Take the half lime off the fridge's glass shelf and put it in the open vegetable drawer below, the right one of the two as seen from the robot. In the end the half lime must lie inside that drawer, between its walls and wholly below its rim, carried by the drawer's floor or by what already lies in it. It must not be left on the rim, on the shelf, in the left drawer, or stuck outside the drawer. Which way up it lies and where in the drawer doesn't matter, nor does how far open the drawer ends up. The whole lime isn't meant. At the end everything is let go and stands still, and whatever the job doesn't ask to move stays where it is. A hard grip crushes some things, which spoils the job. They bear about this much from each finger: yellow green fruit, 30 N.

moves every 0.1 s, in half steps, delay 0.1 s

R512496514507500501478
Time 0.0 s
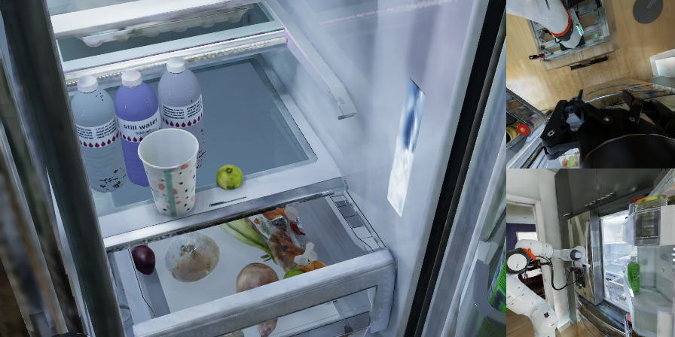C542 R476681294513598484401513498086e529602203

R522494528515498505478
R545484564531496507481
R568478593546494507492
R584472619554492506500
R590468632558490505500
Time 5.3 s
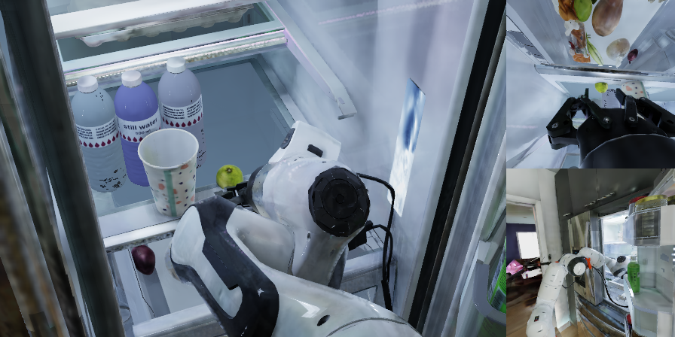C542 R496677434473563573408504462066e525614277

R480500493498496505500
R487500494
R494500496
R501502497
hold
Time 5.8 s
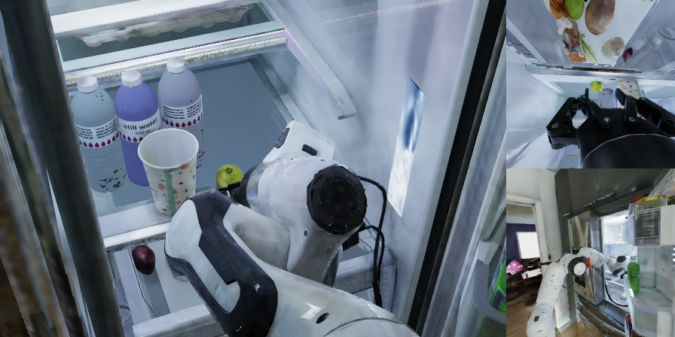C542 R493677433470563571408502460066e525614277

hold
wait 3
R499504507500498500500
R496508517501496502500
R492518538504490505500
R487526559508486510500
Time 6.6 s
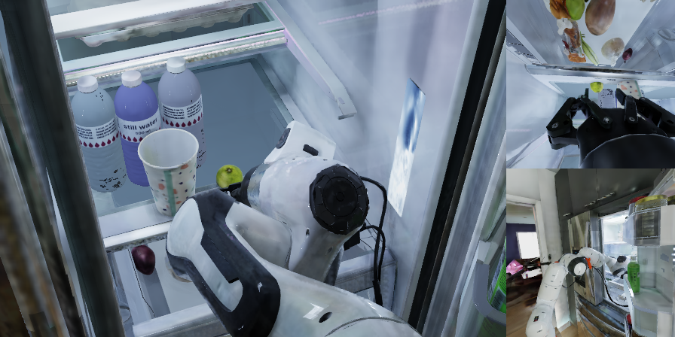C542 R492677434468563571409501458066e526616279

R483532576511482511500
R480536585513482512500
R479532582513484512500
R476526574512486513500
R476516559511488511500
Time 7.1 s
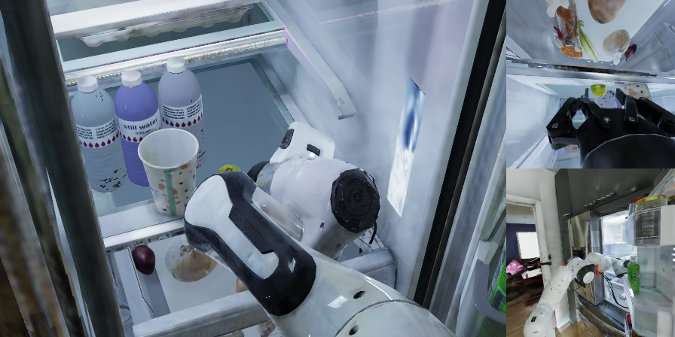C542 R489684445456556570415499448066e532625289

R477508546508492510500
R484502530507494506500
R489500520503496503500
R492500512
R492500507
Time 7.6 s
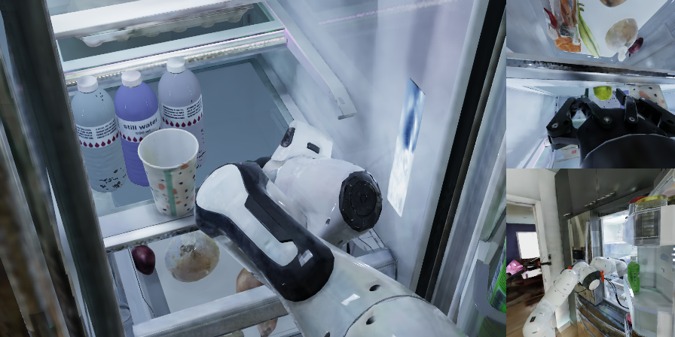C542 R488685449453553571416498446066e533631293

R494502507
R493502505
R495504504
R495504504
R497502503
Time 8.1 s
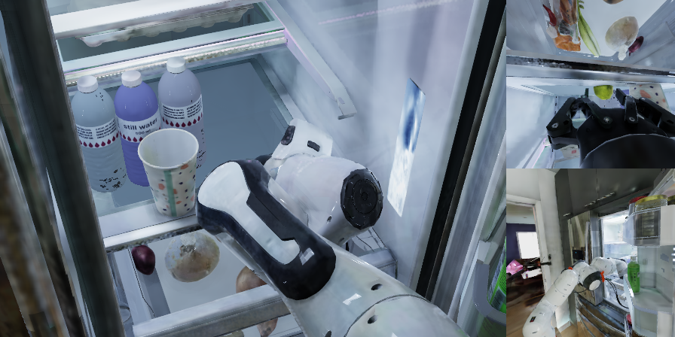C542 R487685450452552570417497445066e533631294

R496502501
hold
hold
hold
hold
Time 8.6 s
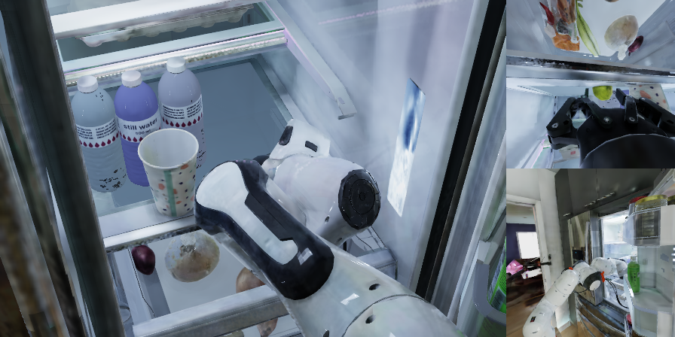C542 R486685450452552570417497445066e533632294

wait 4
R503500501502502499469
R502500499502502499469
R500500500500502500473
R500500500500502500483
R500500500500502500494
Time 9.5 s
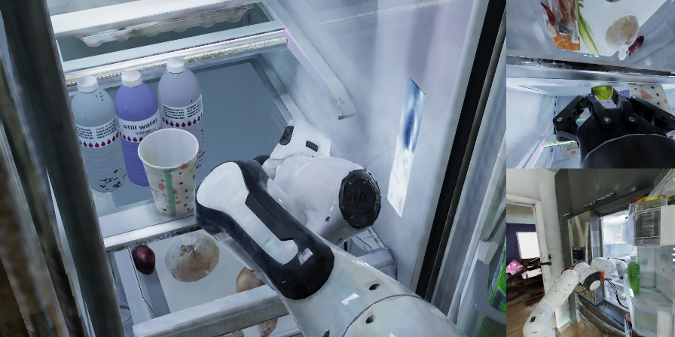C542 R487685450452552570417498445034e533632294

hold
hold
hold
hold
hold
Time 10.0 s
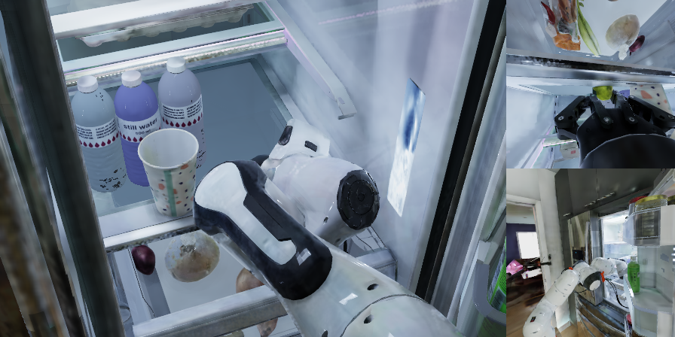C542 R487685450452552571416498445035e533631293

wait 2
R505490485495502498500
R508480473492504497500
R514460445479506491500
R518444415469508487500
R517442386454504482500
R516448364444502479500
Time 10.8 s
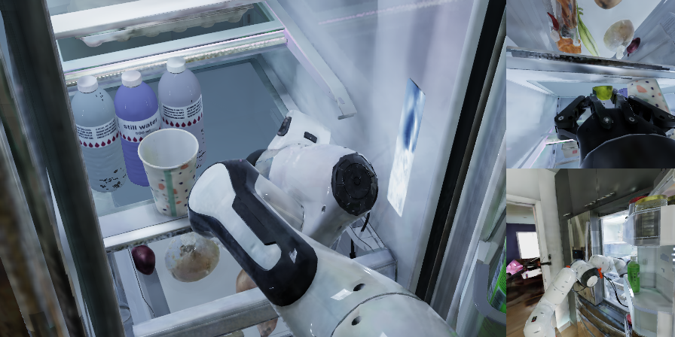C542 R488678443458564564415496448035e529624288

R513470355438500475500
R508492354435502472500
R498510365437504472500
R488520378439506471500
R482518402448504473500
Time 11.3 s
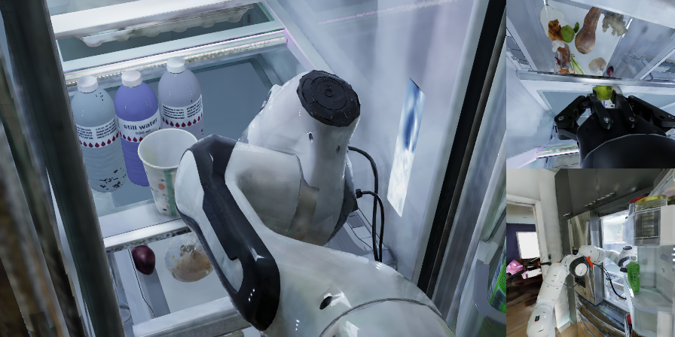C542 R488677421471588538413492452035e524616279

R481512421456504477500
R486508443465502482500
R491506461473502487500
R494504481483500494500
R497504493488500498500
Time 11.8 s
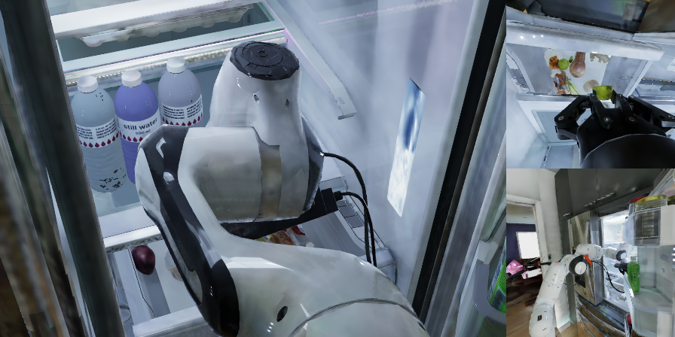C542 R486678410483597519411493456035e521616279

R499502498493498499500
R499502498494498500500
R497500497494498500500
R494498496494498500500
R494498496
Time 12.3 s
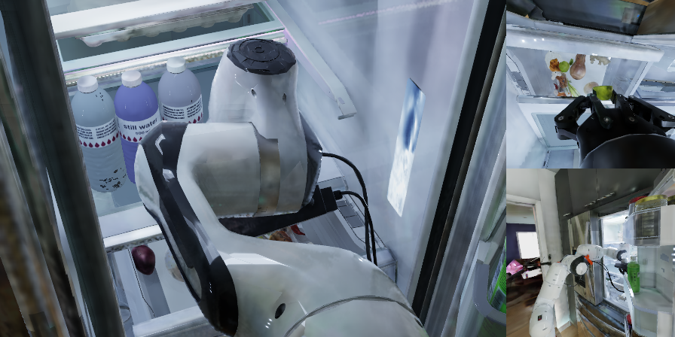C542 R486679409484597517411493456035e520617280

R495498498
R496500500
hold
hold
hold
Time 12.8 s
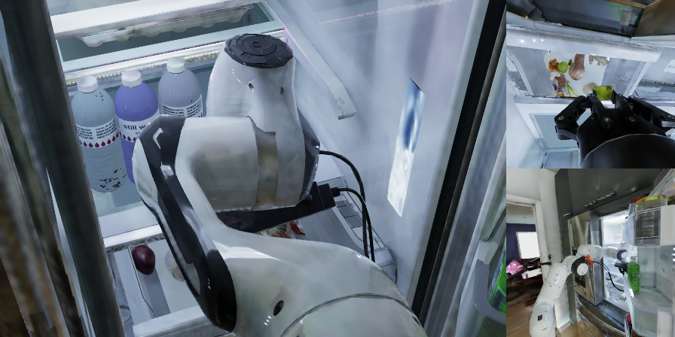C542 R485679410483597516411492455035e520619282

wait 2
R497522499497498499500
R496542500495498498500
R488592503488496496500
R484634504481494497500
R480666508478494494500
R477680512476494494500
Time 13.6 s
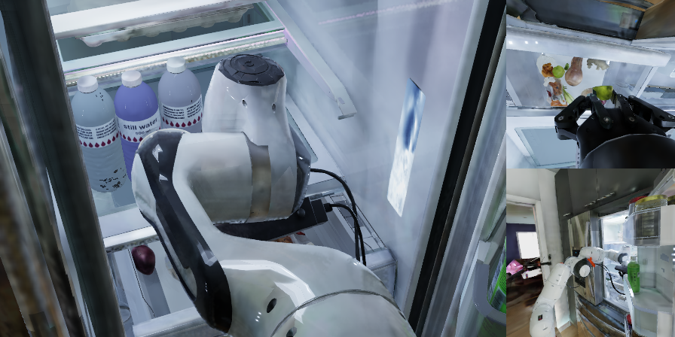C542 R483698408485599505412489454035e519625288

R476664516478494494500
R477644518483494494500
R482608520487496494500
R488578518490496496500
R493550516494498496500
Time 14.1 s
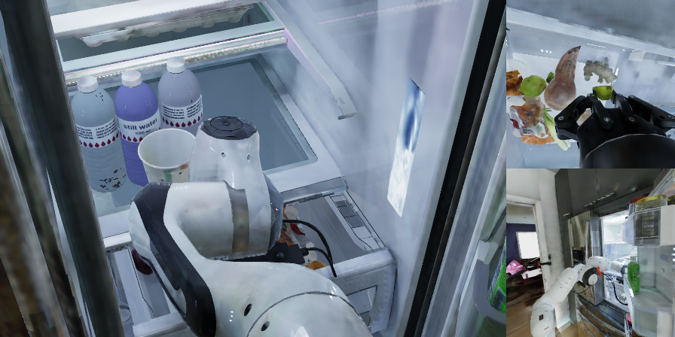C542 R478724409487599493413486453035e516638298

R495532515
R500514511
R503504507
R504496505e496512506
R506496504
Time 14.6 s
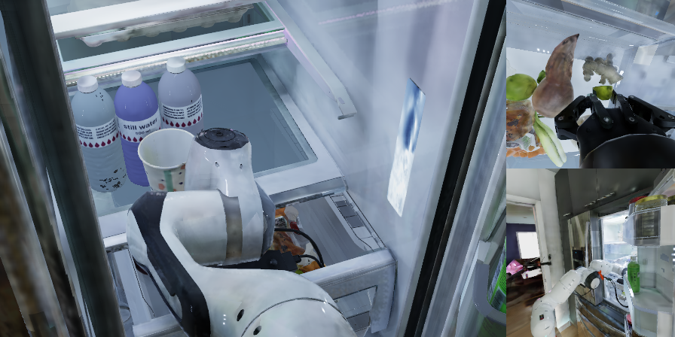C542 R477727410488599492413485453035e514643300

R506496504
R505500502
hold
hold
hold
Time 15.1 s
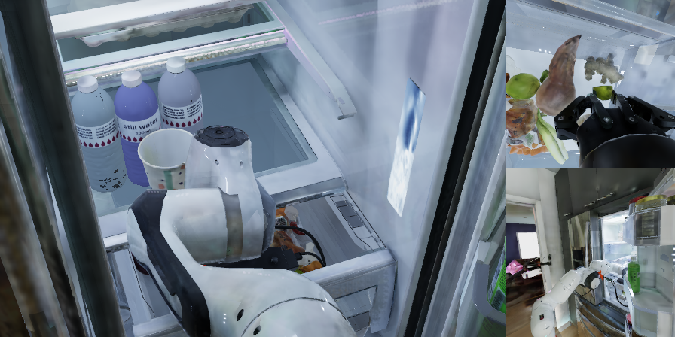C542 R478727411489599493413486453035e514644300

hold
hold
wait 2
R498498501498500501518
R500498500497500499518
R500500500498500501515
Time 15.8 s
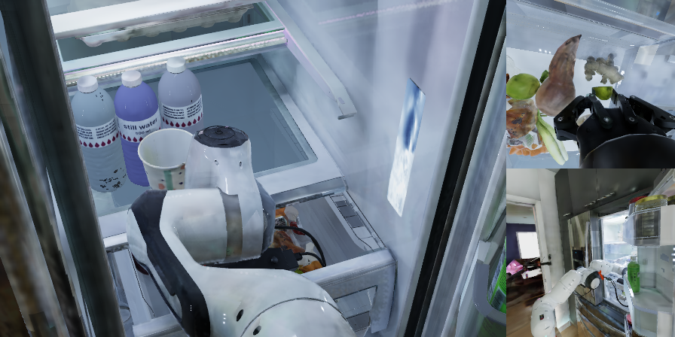C542 R478726411489599492413486453050e514644301

R498500501500500500505
hold
hold
hold
hold
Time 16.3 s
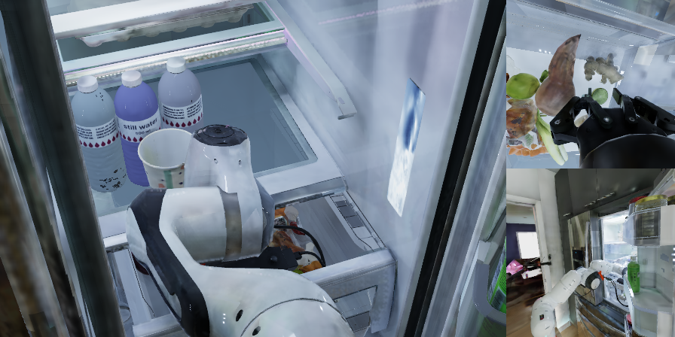C542 R478726411489599492413486453053e514643300

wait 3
R504480500503500501500
R508458499505502502500
R516410498512504504500
R526366494517504504500
R533330485522506506500
R538312472523506508500
R542318453523506510500
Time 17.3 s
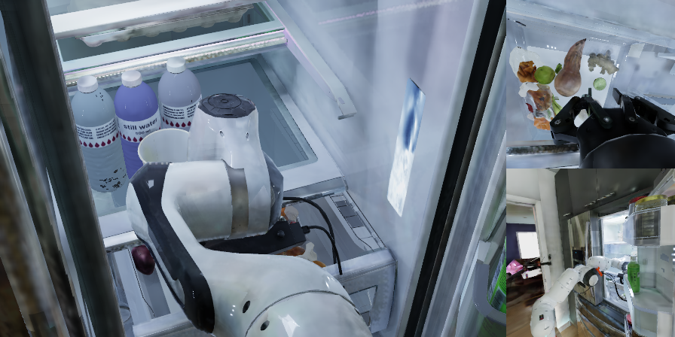C542 R482704414488599503412491454053e516634295

R541330441522506513500
R536362434520504511500
R533388431518500512500
R524424436514498509500
R516450444510496509500
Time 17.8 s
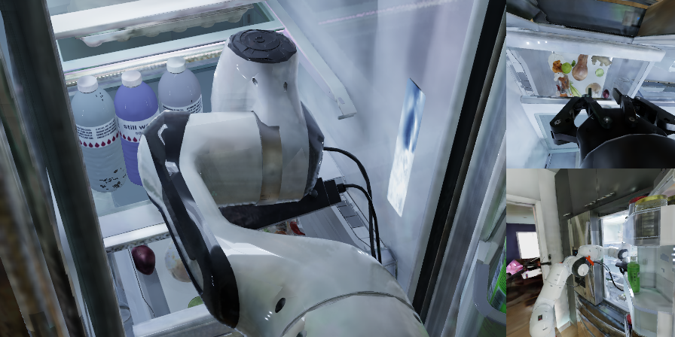C542 R490674408485597518410494457053e521617280

R506480457507496508500
R499498466505494507500
R494508474502494506500
R494510479502494506500
R493506483502494506500
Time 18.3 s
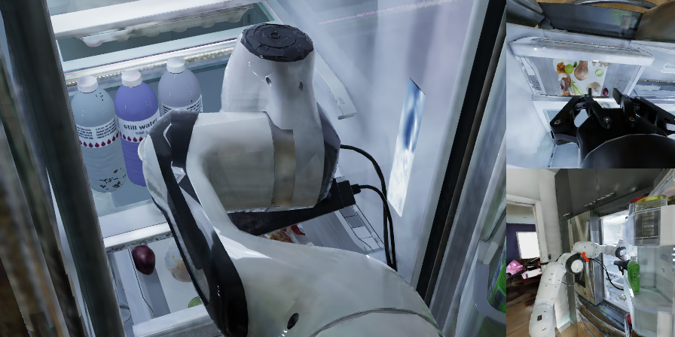C542 R491672406485597520410494458053e522612274

R493504483503494507500
R495504483500494506500
R500506483
R501510487
R500510494
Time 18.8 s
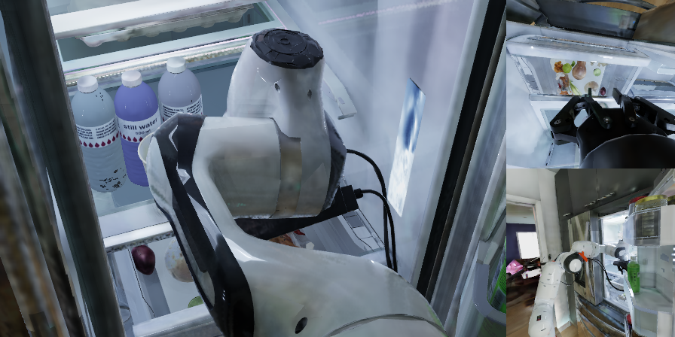C542 R490671404481596520411492455053e522611272

R497508499
R497504503
R500500504
R500498504
R500498504
R500498504
R500498504
R500498504
R500498504
R500498504
R500498504
R500498504
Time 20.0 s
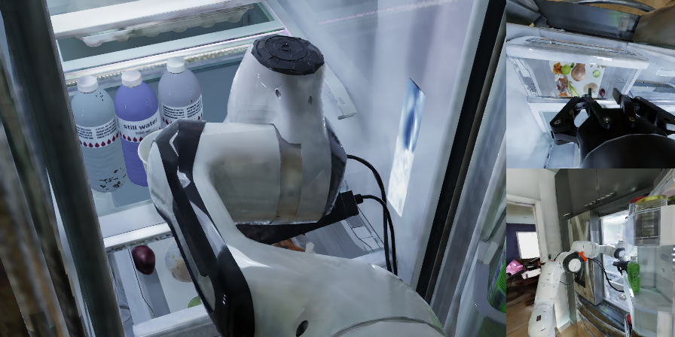C542 R490672403481596520411492455053e522610272

R500500504
hold
R499504503
R499504503
hold
hold
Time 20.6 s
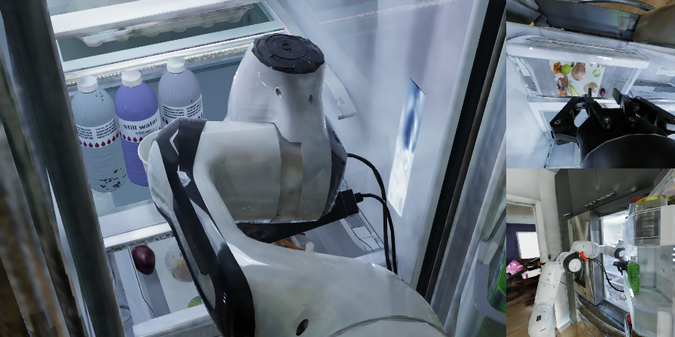C542 R490672404481596520411492455053e522611272

hold
hold
hold
hold
hold
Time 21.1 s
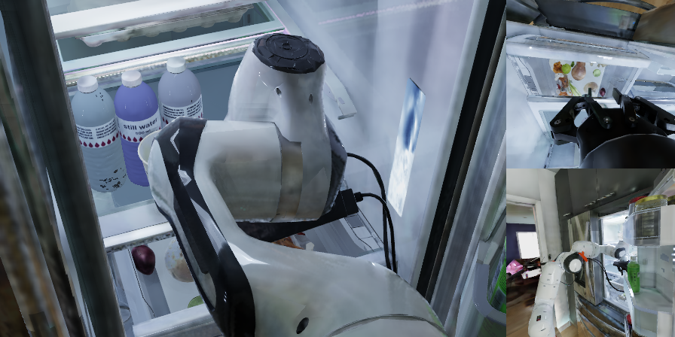C542 R490672404481596520411492455053e522611272

hold
hold
hold
hold
hold
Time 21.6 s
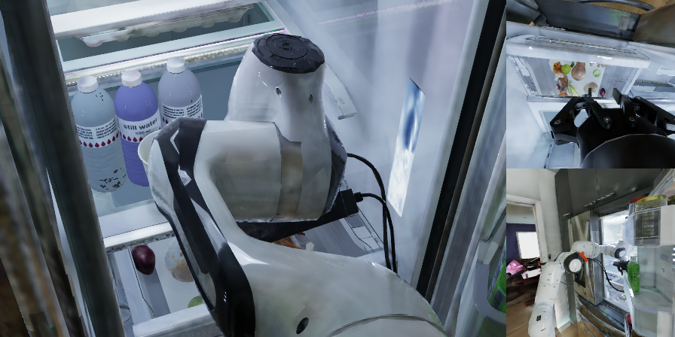C542 R490672404481596520411492455053e522611272

hold
hold
hold
hold
hold
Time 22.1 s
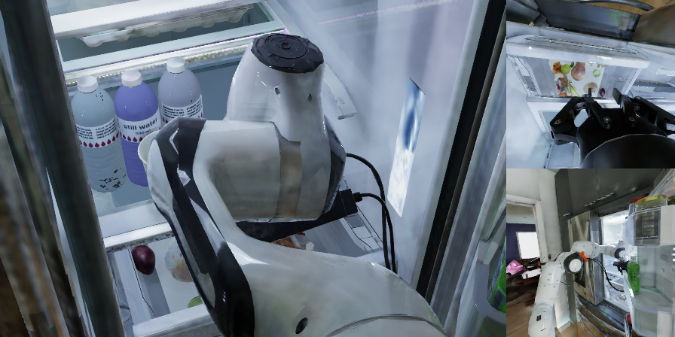C542 R490672404481596520411492455053e522611272

done
